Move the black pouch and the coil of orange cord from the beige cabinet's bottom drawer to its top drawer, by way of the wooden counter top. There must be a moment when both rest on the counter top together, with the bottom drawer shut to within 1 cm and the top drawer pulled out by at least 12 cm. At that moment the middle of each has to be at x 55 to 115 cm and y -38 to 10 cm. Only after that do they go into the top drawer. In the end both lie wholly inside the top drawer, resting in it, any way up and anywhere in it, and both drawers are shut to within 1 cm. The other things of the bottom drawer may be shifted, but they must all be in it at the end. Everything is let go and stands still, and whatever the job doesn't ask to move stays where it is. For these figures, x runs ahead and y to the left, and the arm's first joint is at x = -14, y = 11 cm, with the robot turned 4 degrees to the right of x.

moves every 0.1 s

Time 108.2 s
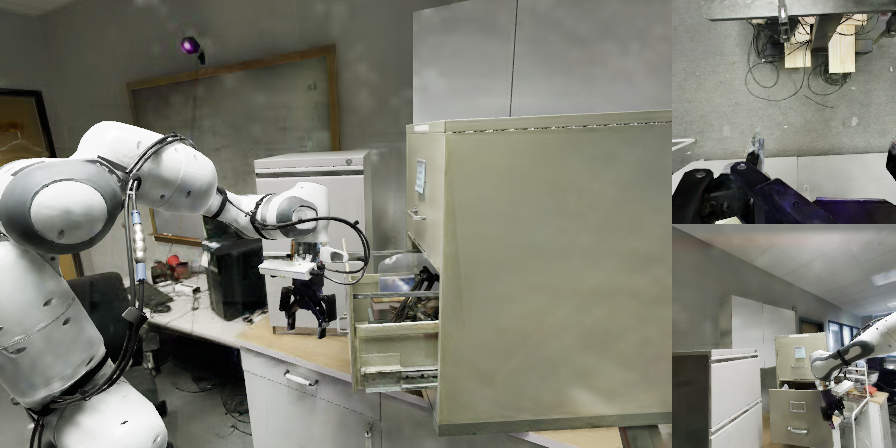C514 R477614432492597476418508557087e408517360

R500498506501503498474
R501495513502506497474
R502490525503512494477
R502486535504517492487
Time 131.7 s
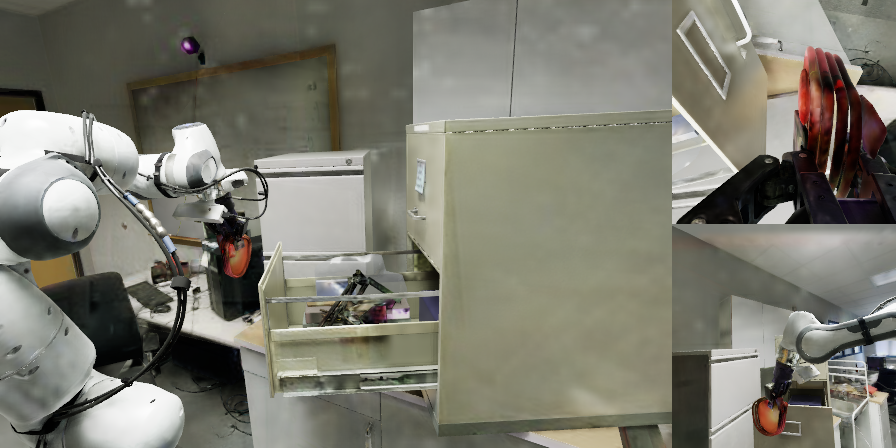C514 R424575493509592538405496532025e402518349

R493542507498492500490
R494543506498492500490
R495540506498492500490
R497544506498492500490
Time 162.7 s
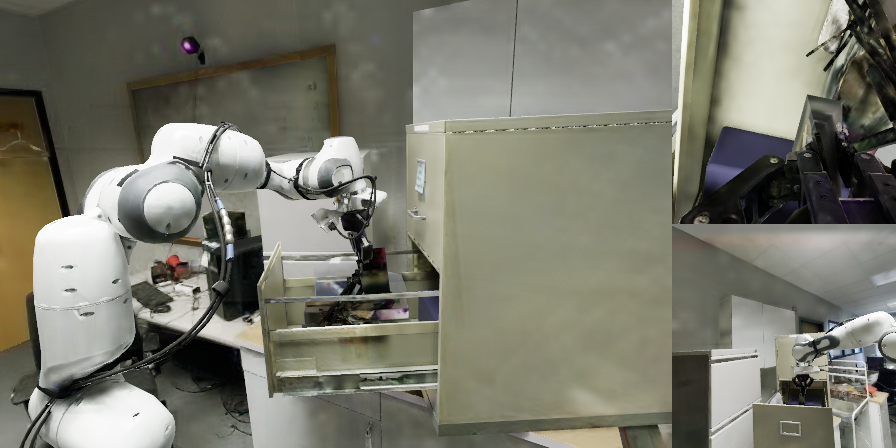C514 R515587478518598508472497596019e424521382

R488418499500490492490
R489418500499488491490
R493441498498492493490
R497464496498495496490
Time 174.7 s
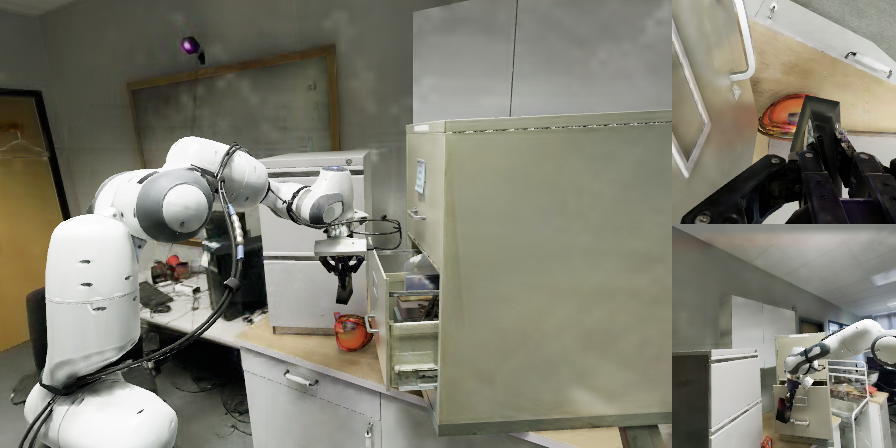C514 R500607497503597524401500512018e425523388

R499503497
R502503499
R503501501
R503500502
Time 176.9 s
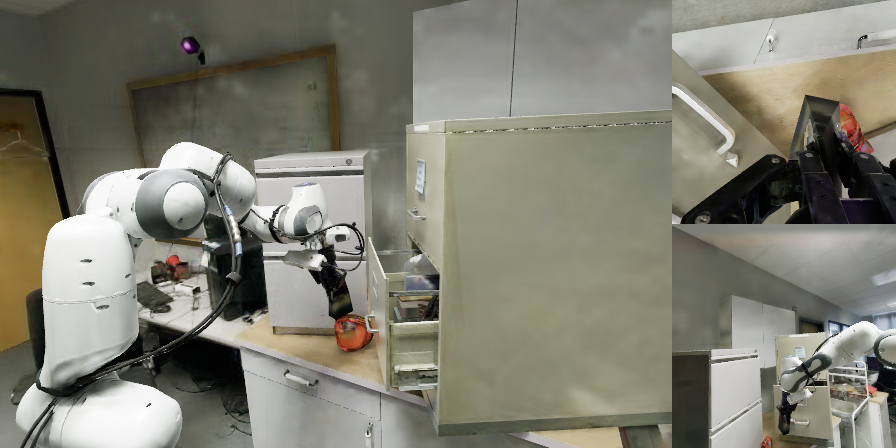C514 R491619498517598513425504566018e422524391

R493539506499528501490
R497544510499528501490
R500547513500527501490
R502535511500519501490
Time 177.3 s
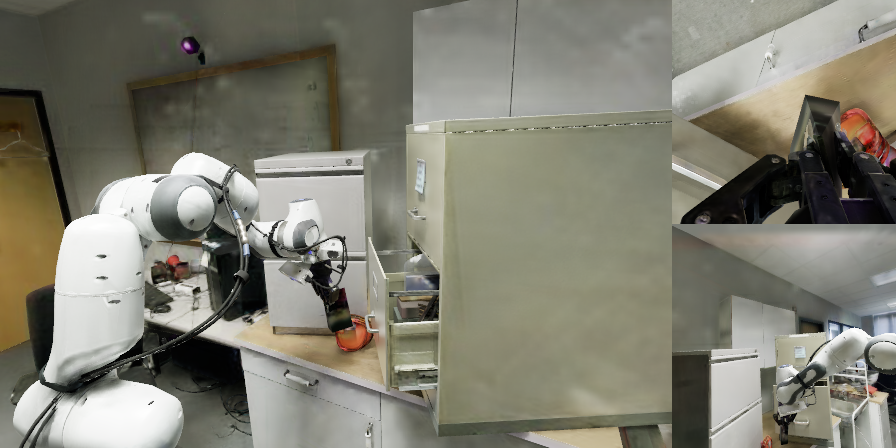C514 R489632501518598508445503584018e423527397

R504535513500518501490
R506535515500519501490
R505533515500518502490
R505539517500517503490
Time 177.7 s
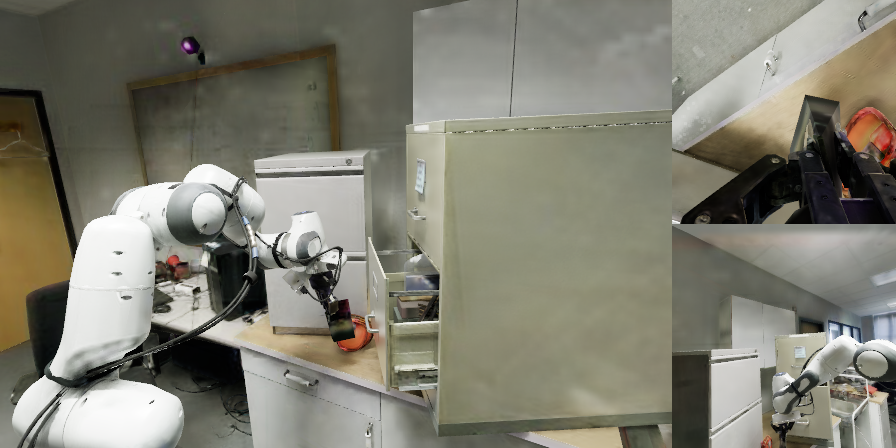C514 R490642504519598505460503592018e424532405

R505543519501517504490
R506547520501517504490
R505535516501513503490
R505534514501511503490
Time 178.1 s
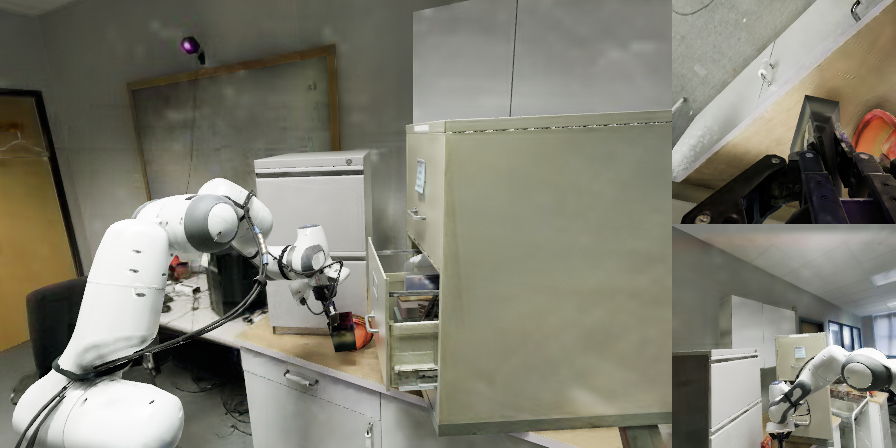C514 R492653508518598503473502596018e427538413

R504531511501509504490
R503530510501508504490
R503528508501507504490
R503524507501507503490
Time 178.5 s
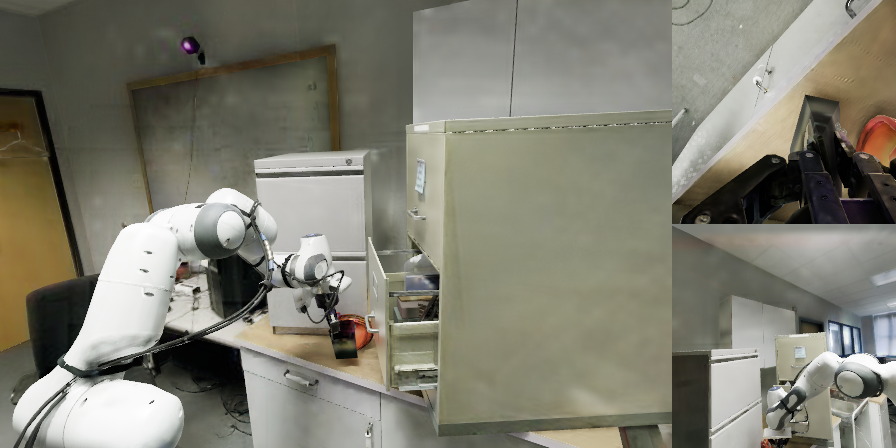C514 R492661511516599502479502598018e428543418

R502521505501505503490
R501517503501504503490
R501515502501503503490
R500513501501503503490
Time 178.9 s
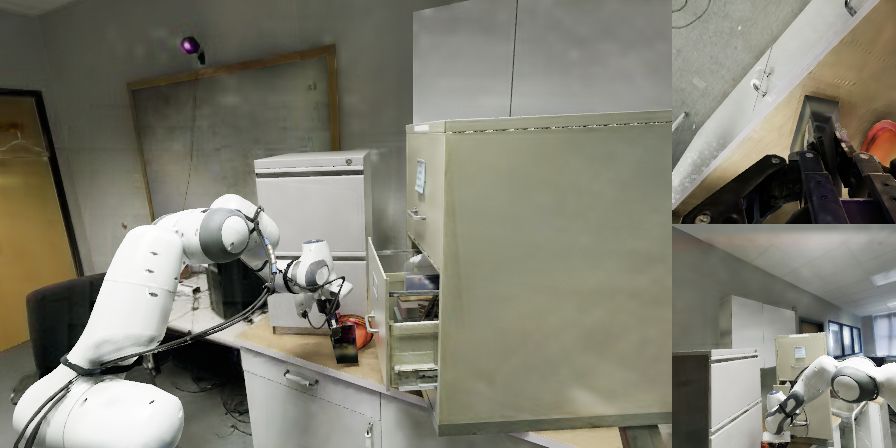C514 R493666511516599501481502598018e429546420

R500513501501503503490
R499513500501503503490
R499512500501502503490
R499509500501502503536
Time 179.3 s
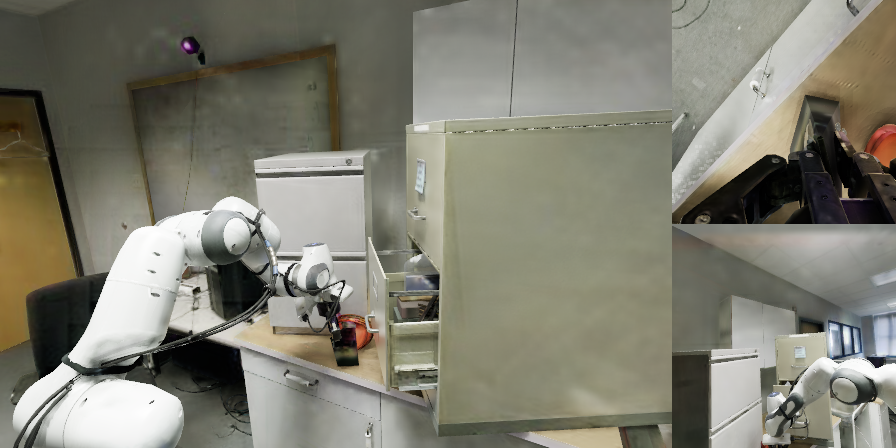C514 R493668511517599501481502598018e429547421

R499507500501502503536
R498505500501502503536
R498504500501502503527
R498505499501502503518
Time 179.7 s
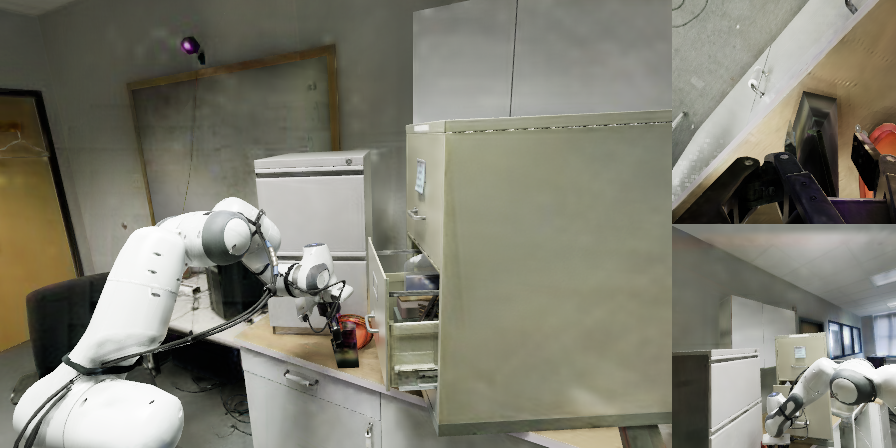C514 R493668512517599502481501598045e429547421

R497506498501502503508
R497506498500502503500
R497505499
R498503499
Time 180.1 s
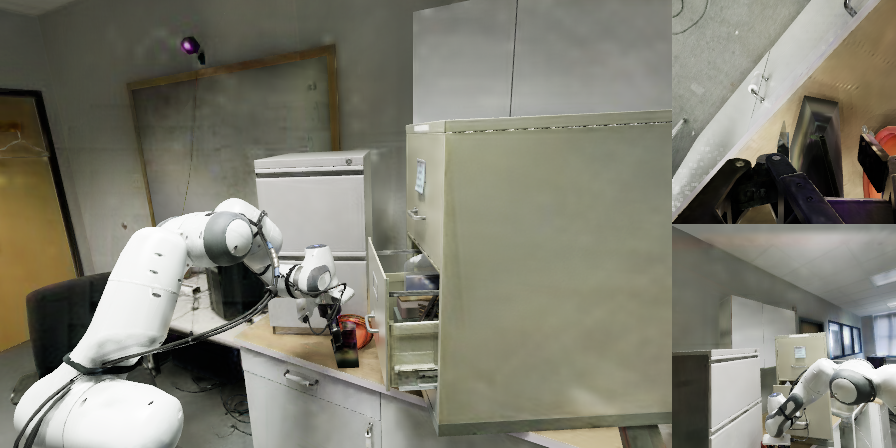C514 R493670512515599502483501599054e430548421

hold
hold
hold
hold
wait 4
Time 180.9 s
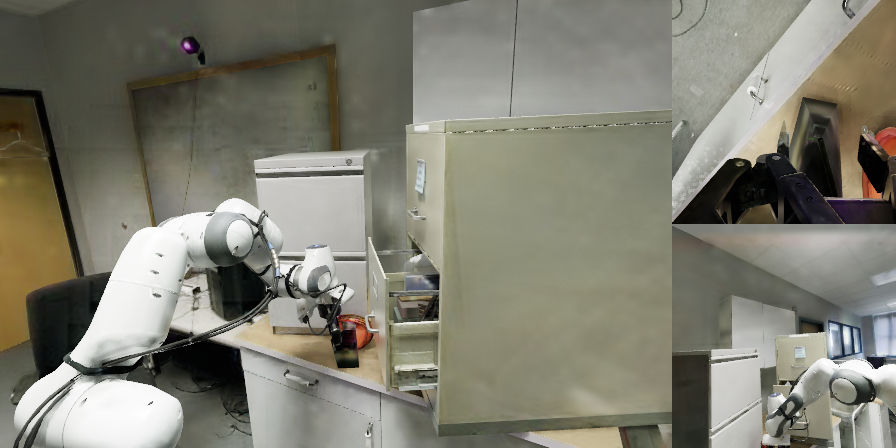C514 R493670512514599502483500599054e430548421

R497484499
R495468499
R492446498
R489428496
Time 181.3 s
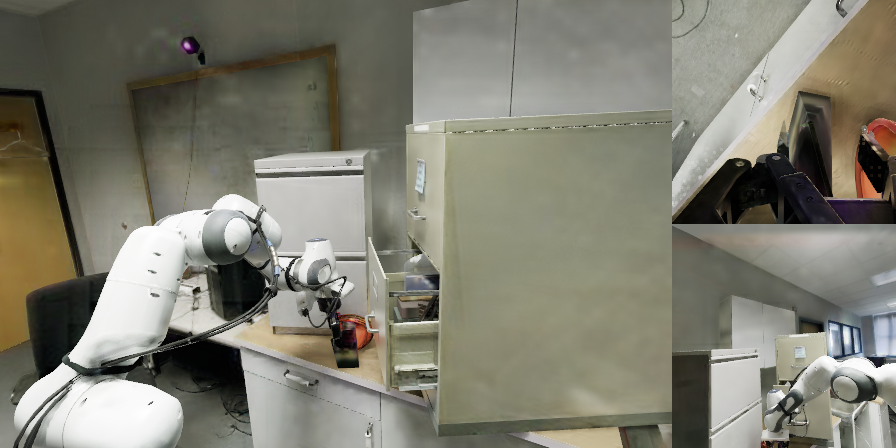C514 R492663513513599502483500599054e429545419

R488420494500497499500
R490418491500494497500
R497425489500487494460
R503432488500481492460
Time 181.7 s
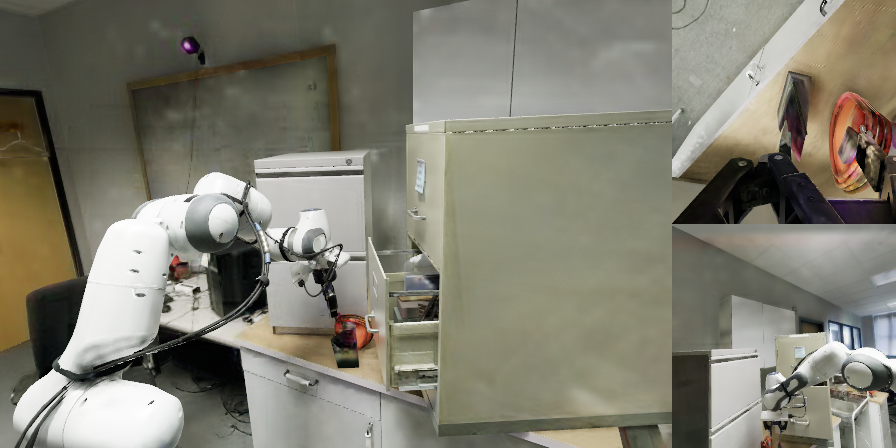C514 R491639514515599505476499597046e426537411

R507442487499476490460
R509449487499475489469
R510454486499474488479
R510457486499474487489
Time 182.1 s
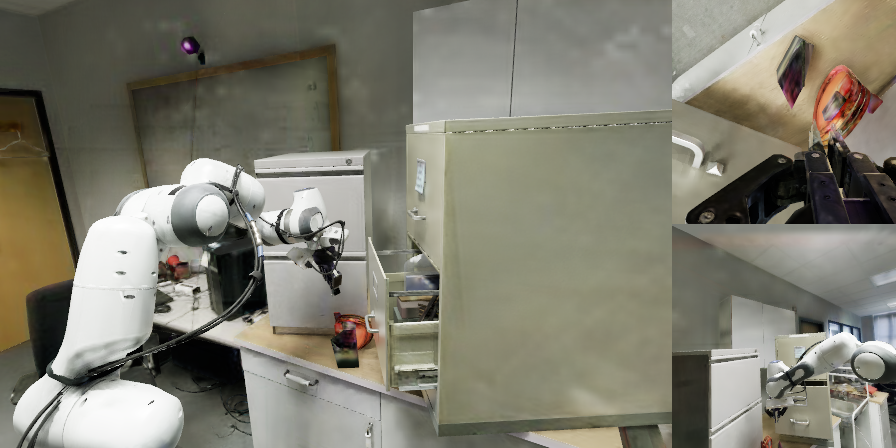C514 R494622514523597510454502589010e425531405

R512458486499474487500
R513458487499474486500
R515459488500474485500
R515460489500474485500
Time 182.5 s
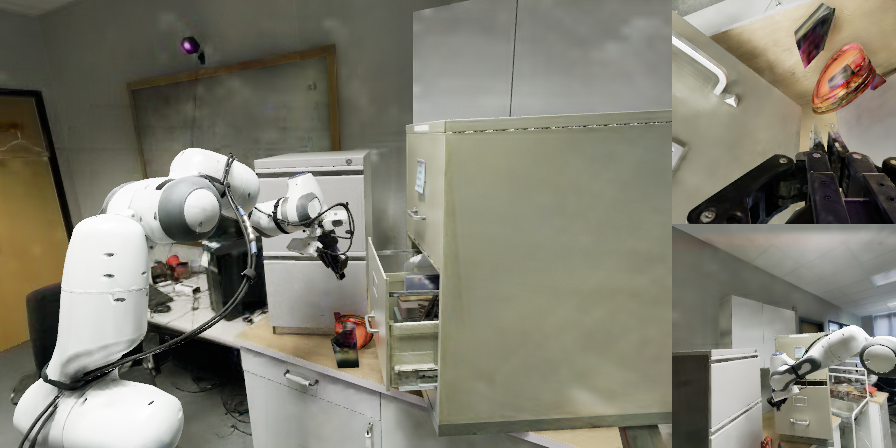C514 R499610513531594514436509576010e423528399

R517461489500474484500
R519462489499475484500
R523468489499478486500
R527474490500481488500
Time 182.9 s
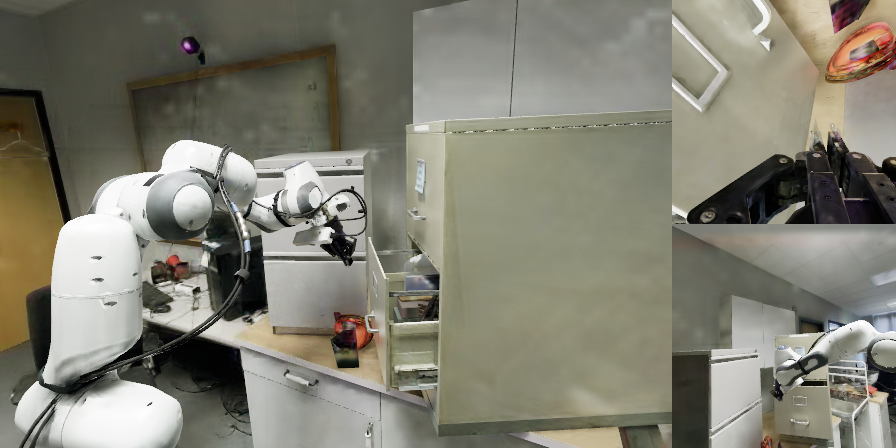C514 R507597512540589523421521558010e423525394

R531485491500487491500
R533493493500492493500
R527498495500495495500
R522500500501496497500
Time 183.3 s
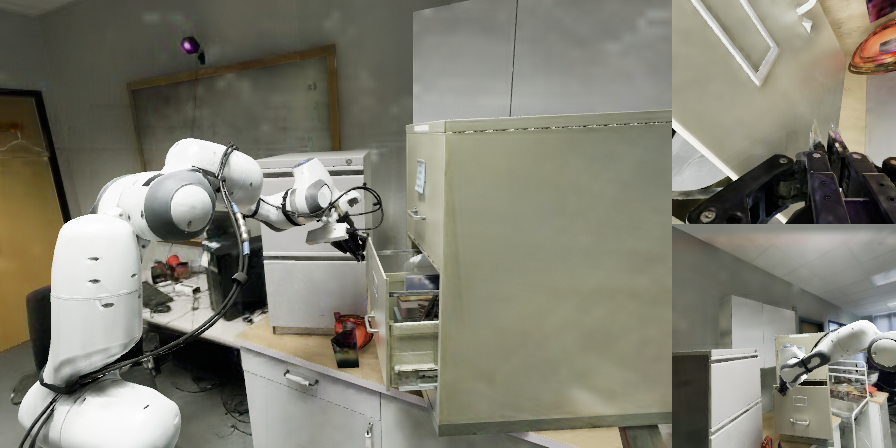C514 R516594508543587525419526552010e425525392

R518501504501497498500
R516501507501497498500
R518501508501497498500
R521501508502498498500
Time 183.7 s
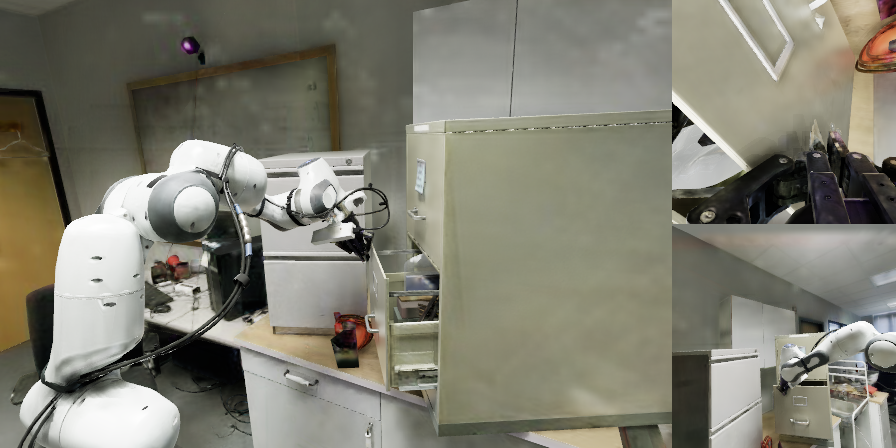C514 R519594509543587525418525551010e426526394

R527501506499498495500
R535502505496499492500
R545502504492499487500
R554501503489499483500
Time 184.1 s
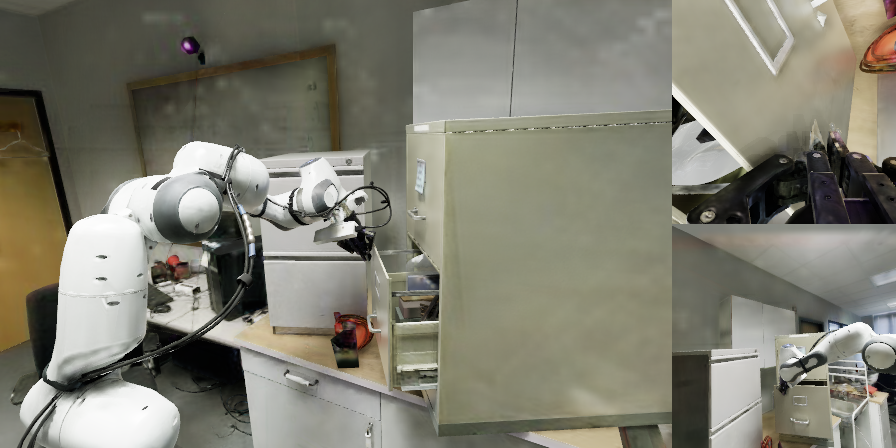C514 R521594510545586523418530549010e427527396

R564500502486500480500
R570499502484501478500
R572499502484501477500
R572498503484502476500
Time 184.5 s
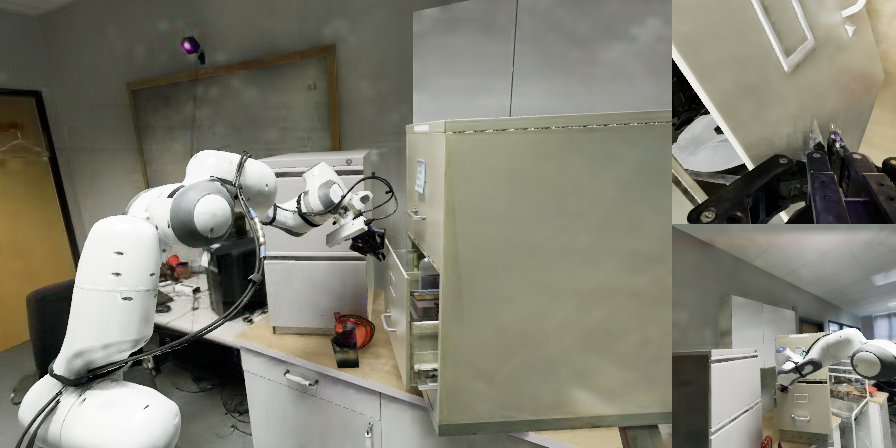C514 R531595509556582512422546543010e429531402

R569497503487502479500
R565497504490502483500
R558496504494501487500
R552496503496500490500
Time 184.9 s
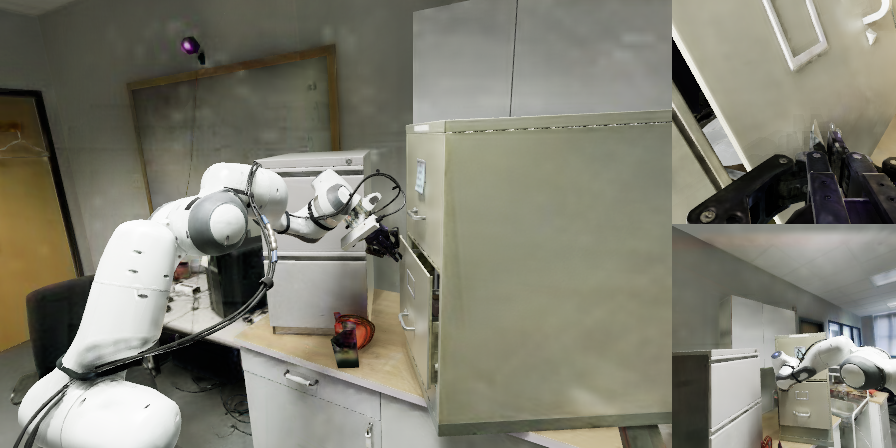C514 R546595510566575503430560539010e433539411

R546495503497499492500
R542495503498499493500
R534495503498499494500
R527495502499499495500
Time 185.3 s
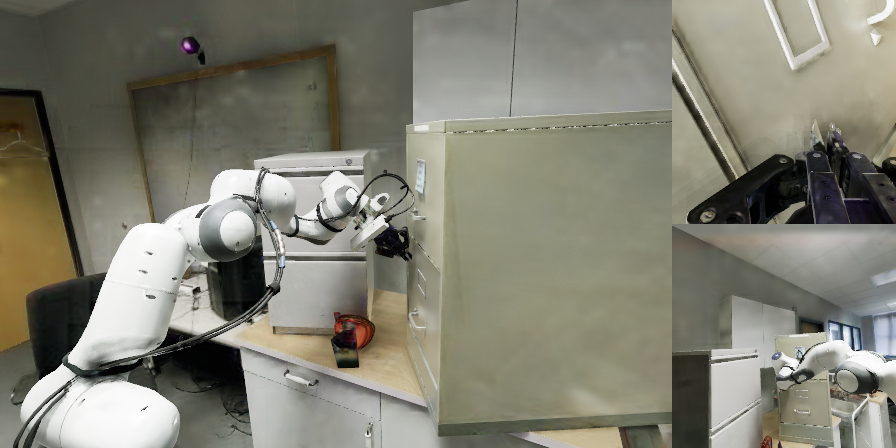C514 R552595510568573501432563538010e436542413

R506494502498497495530
R491493501497496494530
R485491501497495493528
R476487495496495493518
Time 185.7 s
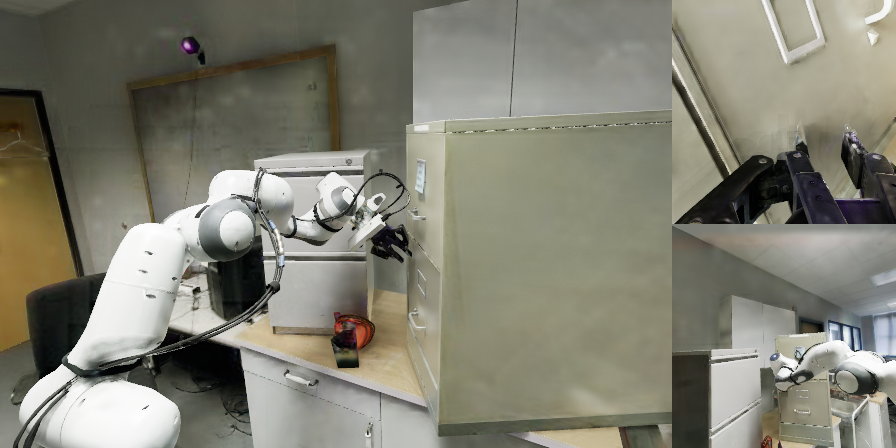C514 R550595511570571500433566535036e435542413

R465485489496495494508
R465479475494493493500
R468473463491490492500
R474466447488488491500
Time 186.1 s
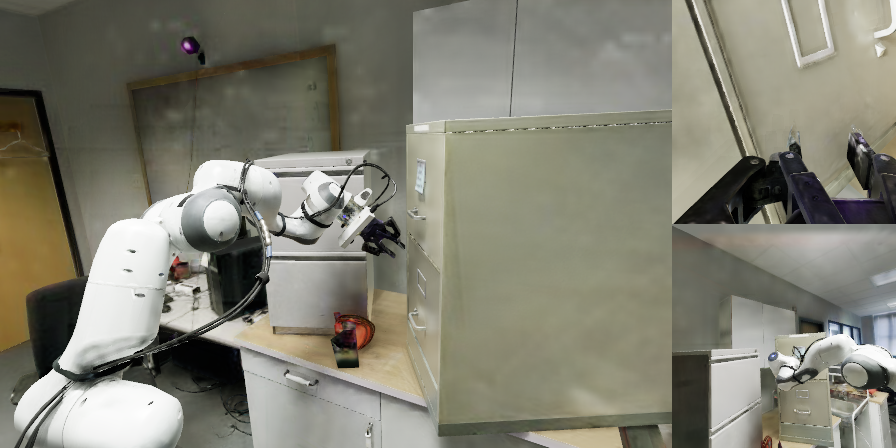C514 R544588507576565499437574525040e429535408

R478462437487486491500
R479462441487485493500
R479463450488485495500
R480457467490486496500
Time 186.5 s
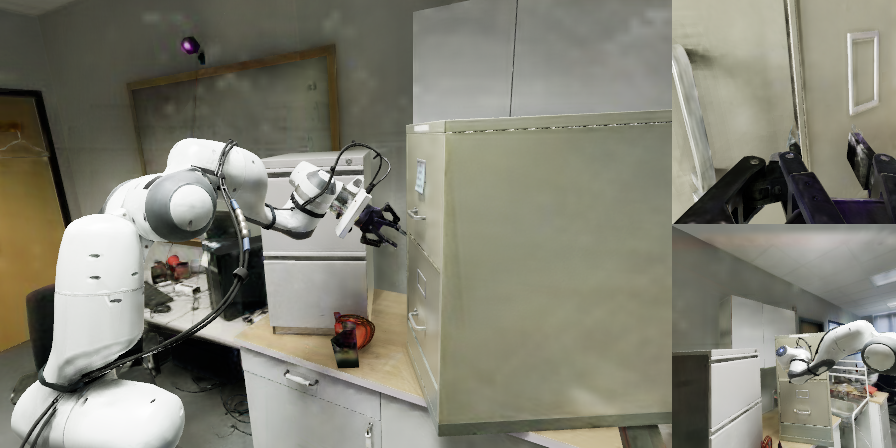C514 R543573492582558498443581509040e424526394

R482450481491487497500
R484464491494491498500
R487481495496494499500
R490496499497496499500
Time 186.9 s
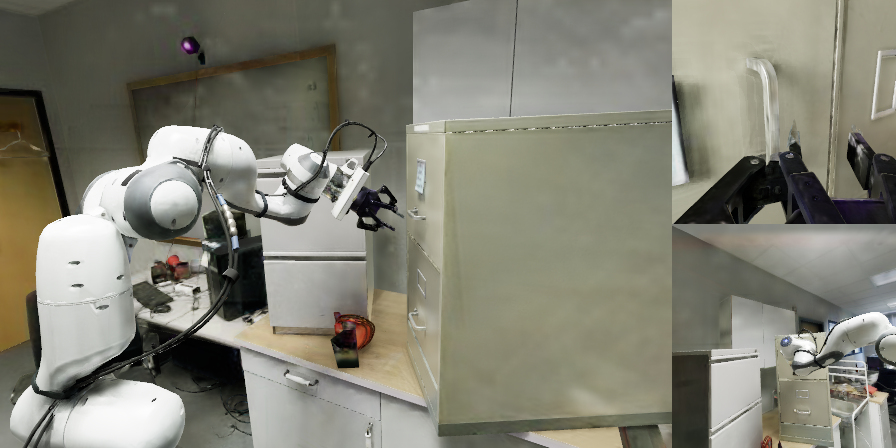C514 R540561488583556501444583502040e422522387

R492504501497496499500
R492506501498497499500
R493505501498497499500
R494504500
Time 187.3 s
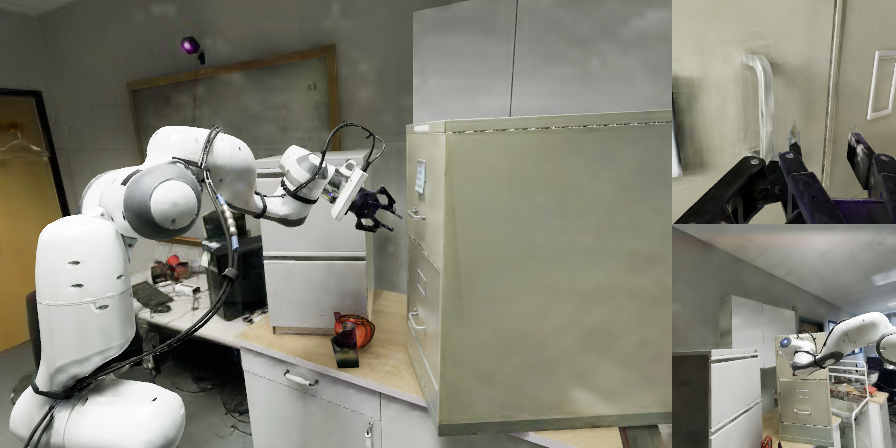C514 R539562488583556501444583500040e422522387

R496501499
R498499498
R499498498
hold
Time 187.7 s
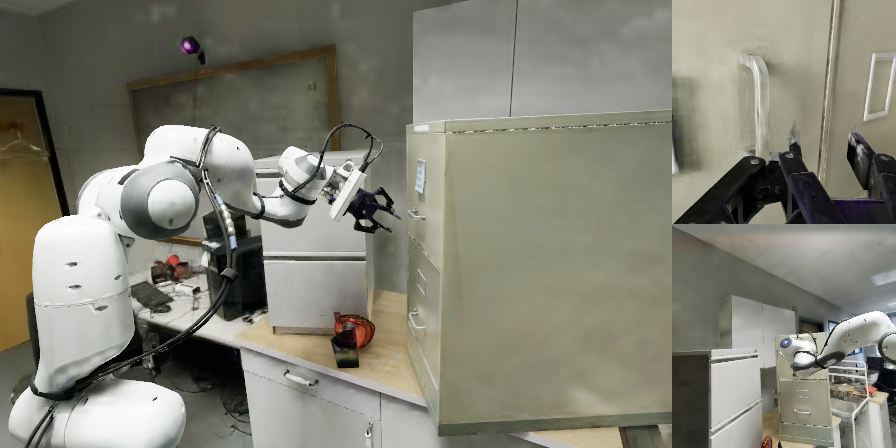C514 R538562488583556501444583498040e421522386

hold
hold
R500501502
R500501502
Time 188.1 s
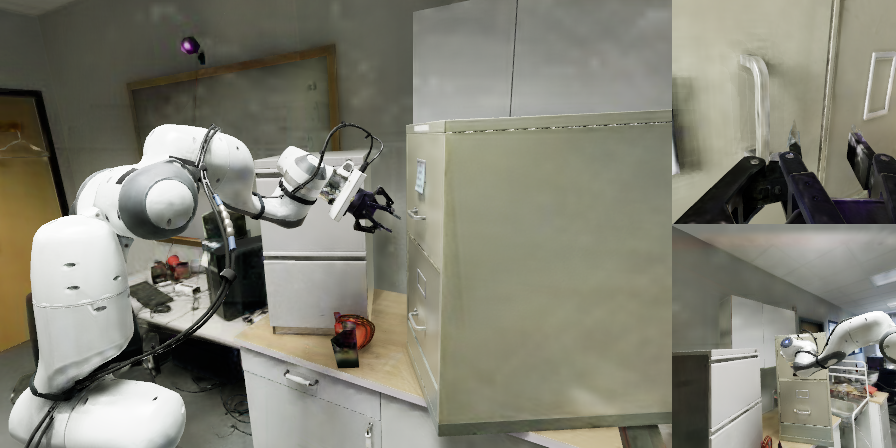C514 R538562488583556502444583498040e421521385

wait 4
R507488497
R512476493
R519469491
R522467490
R525481493
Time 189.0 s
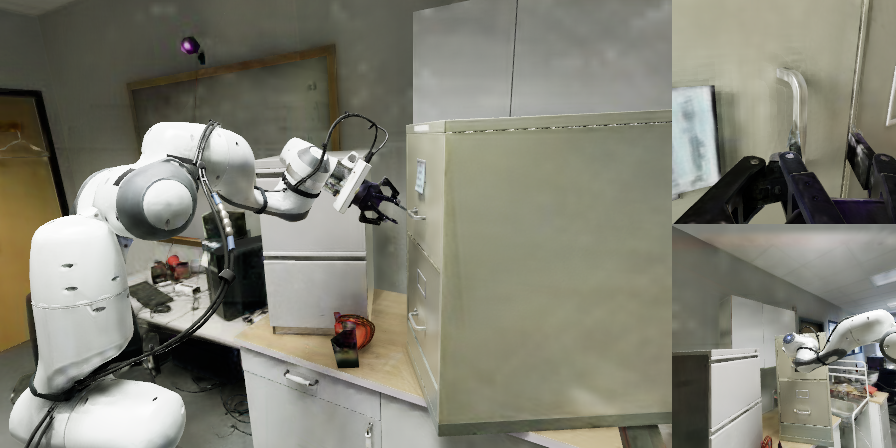C514 R543555485584554502446584500040e422521384

R526496498
R524506502
R522511506
R517508508
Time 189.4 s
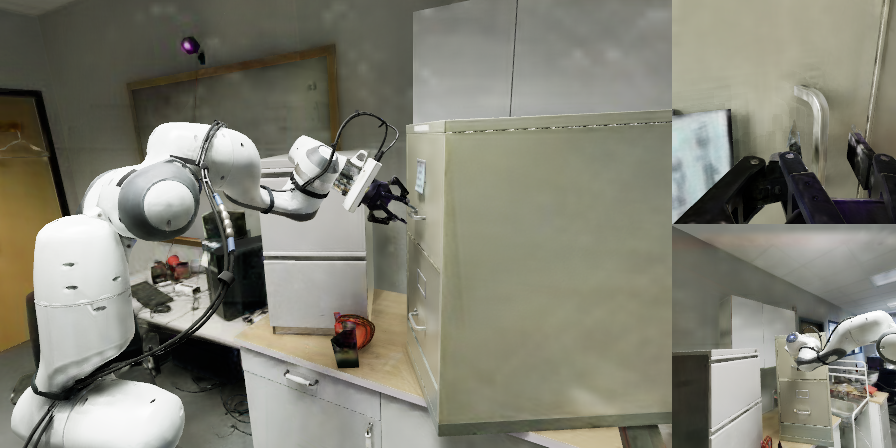C514 R548556483584555502445584500040e423522385

R512504508
R509500508499500501460
R507498507499500501460
R507498506499500502463
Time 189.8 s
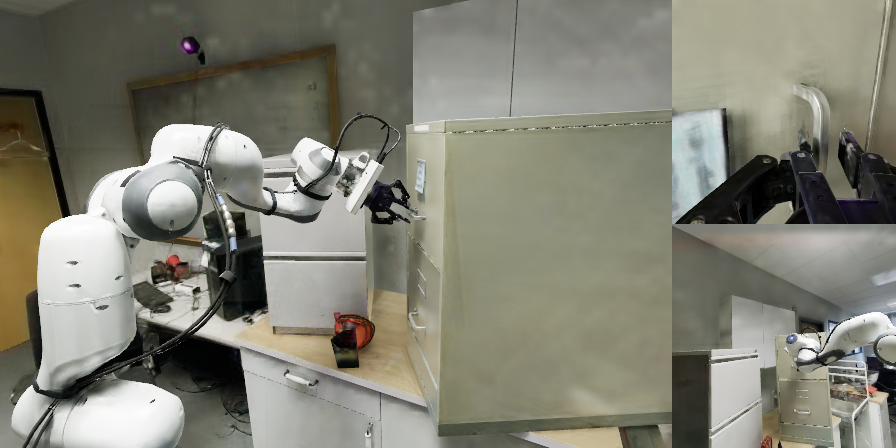C514 R549556484584555502445584500022e424522386

R506499505499500502473
R506500504498500501483
R505501504499500500488
R505501504499500500488
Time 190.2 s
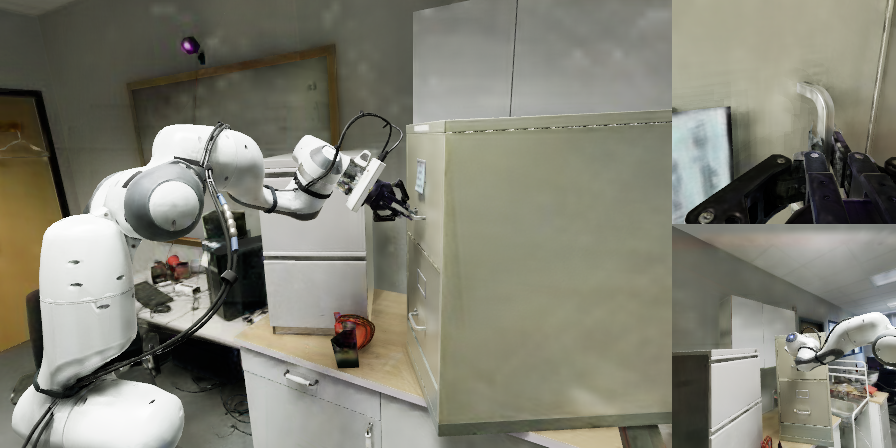C514 R549556484583556502444583500012e424523387

R505501504499500500488
R505501504
R505501504
R505501504
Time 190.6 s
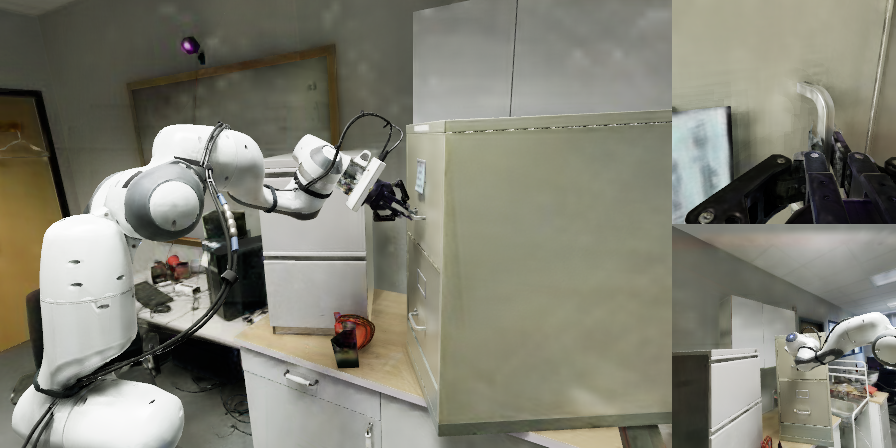C514 R549556484583556502444583499012e424523387

R505501504
R499501504
R493501504
R482501504
R470501503
R456501503
R441501503
R439501503
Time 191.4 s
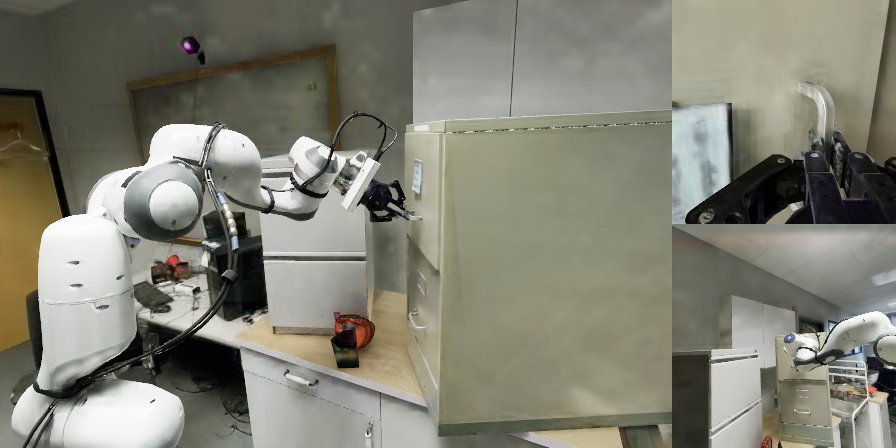C514 R546556484584555499445584498012e423522386

R430501503
R424501503503498501490
R424501503503498501490
R421501502503498501490
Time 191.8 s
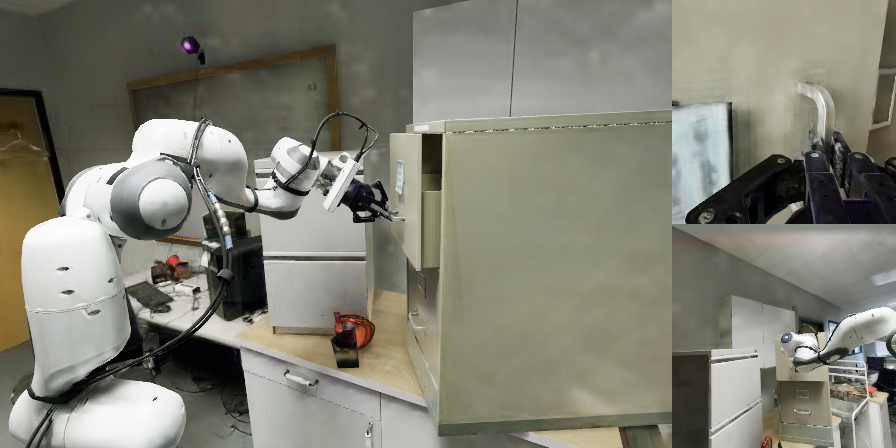C514 R534556483584555498445584498012e420520381

R419501502503497501490
R422501503503497501490
R421501503503497501490
R421501503503497501490
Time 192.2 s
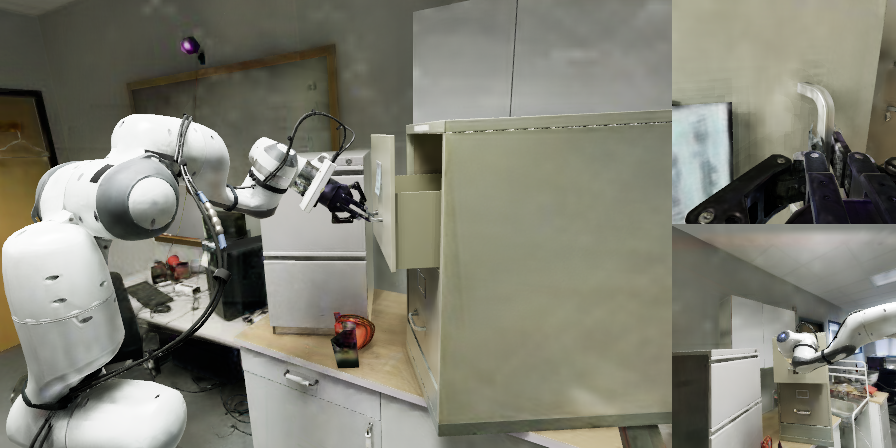C514 R520556483583556498444583498012e416518375

R424501503504497500490
R423501503504497500490
R423501503504496500490
R426501503504496500490
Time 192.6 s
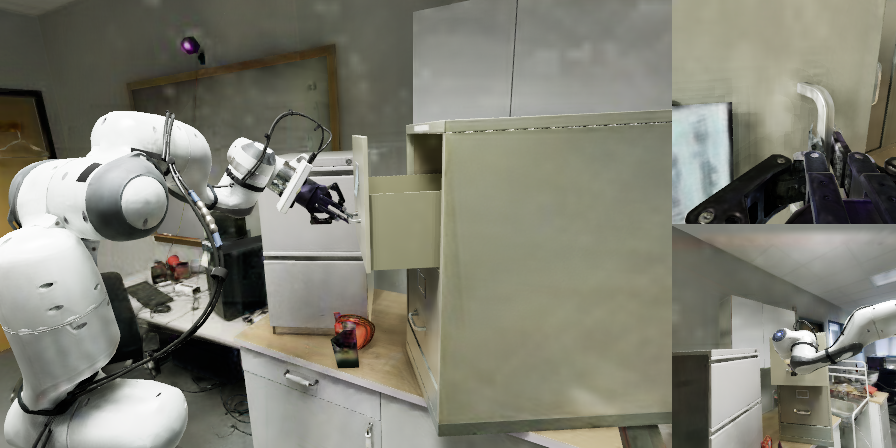C514 R506556483583556497444583498012e414517371

R425501503504496500490
R424501503504496499490
R429501503504497499490
R431501503504497500490
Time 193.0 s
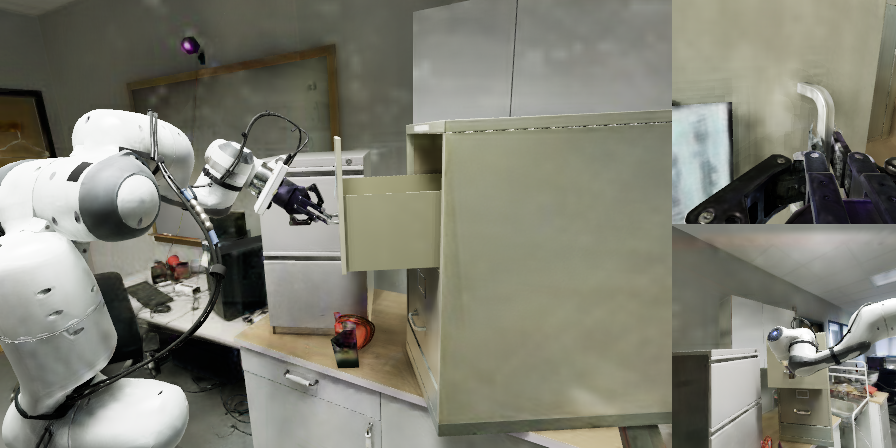C514 R492556482583556497444583498012e411517367

R436500503504496500490
R443500503504496500490
R448500503504496500490
R452500504504496500490
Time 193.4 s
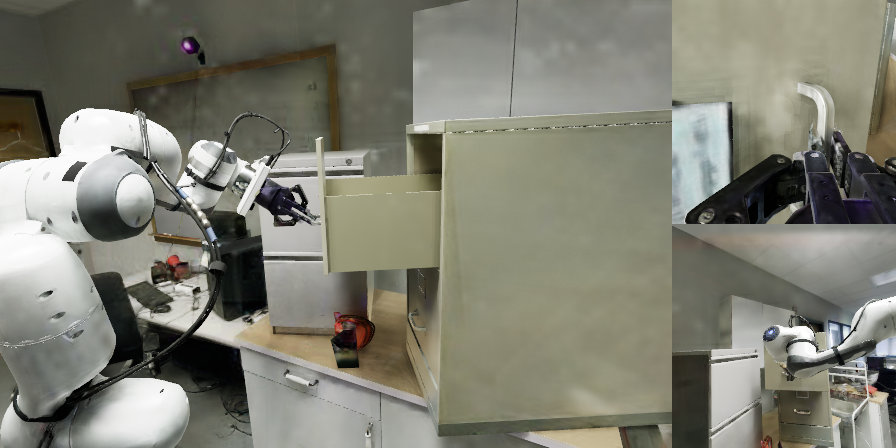C514 R482556482583555497445583498012e410517365

R457500504504497500490
R467500504504497501490
R475500504504497501490
R481500504504497501490
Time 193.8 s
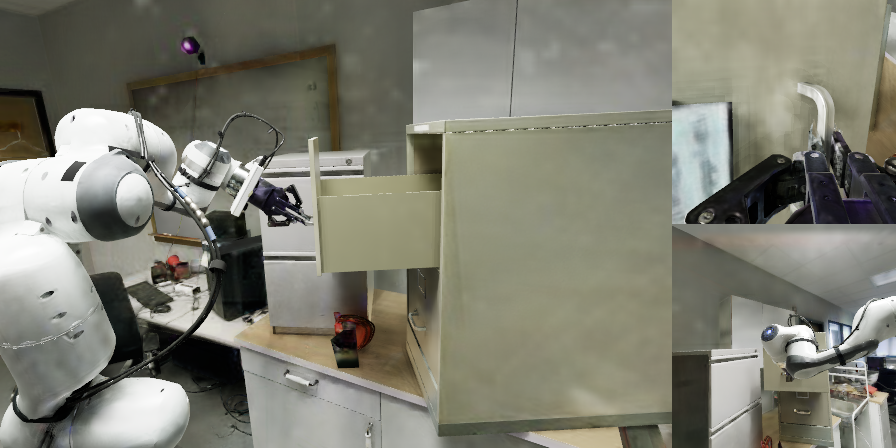C514 R479556482583555497445583498012e410517365

R484500504504497500490
R487500504504497500490
R490500504504497500490
R490500504504496500490
R490500504504496500530
R490500504504496500530
R490500504504497500530
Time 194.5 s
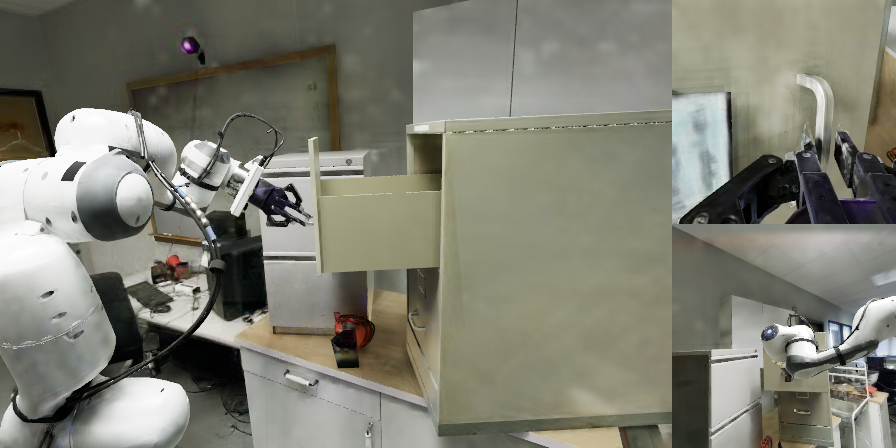C514 R479556484583556499444583498021e410517365

R492501498503499500520
R495501495502500500511
R498501494
R499501494
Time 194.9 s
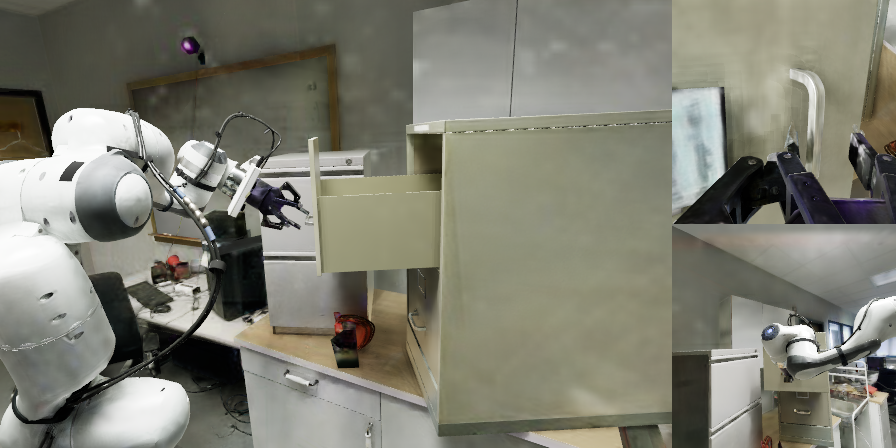C514 R477556484583556502444583499042e410517364

R500500496
R501500498
hold
hold
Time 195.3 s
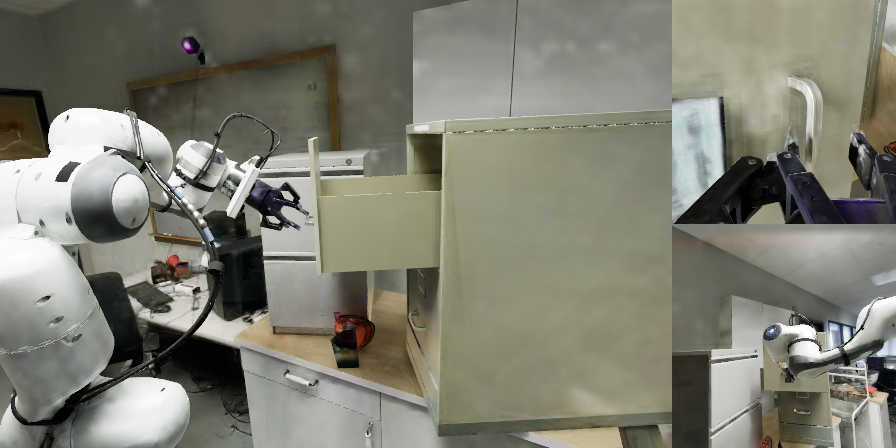C514 R477556483583556502444583499042e410517363

hold
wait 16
R489492501501500500514
R478486501501500500514
R468492503503503500512
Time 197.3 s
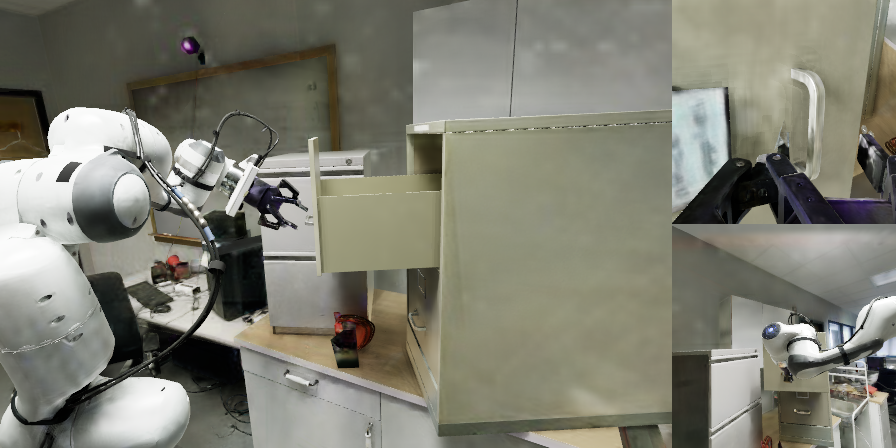C514 R476555484583555503445583499054e410517363

R461500504505506500500
R465519507508509501500
R471533510509512502500
R479538509509512503500
